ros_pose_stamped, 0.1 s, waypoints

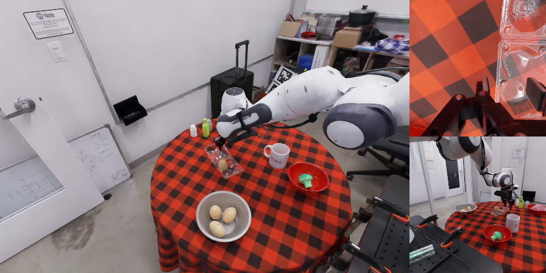R 803 -73 59, 17 -3 -98, 26 96 2, 49. Camera 282 508 760, 59 -51 -63, -69 -72 -7
pose: {position: {x: 0.8025, y: -0.0734, z: 0.0587}, orientation: {x: 0.133, y: 0.987, z: -0.003, w: 0.088}}
gripper: {position: 0.0491}

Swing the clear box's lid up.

pose: {position: {x: 0.8042, y: -0.0734, z: 0.0468}, orientation: {x: 0.140, y: 0.987, z: -0.012, w: 0.079}}
gripper: {position: 0.0496}
